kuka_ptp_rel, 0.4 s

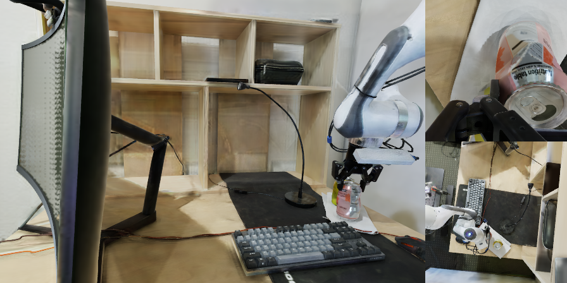R joints -17 24 -1 -123 2 162 -3, 604 -189 112, 23 -7 -97, 29 96 0, 65. Camera 18 385 363, 98 -16 -14, -16 -99 2

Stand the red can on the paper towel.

PTP_REL {A1 0.01, A2 0.23, A3 -0.01, A4 -0.06, A5 0.02, A6 0.24, A7 -0.01}
GRIP(63.9)
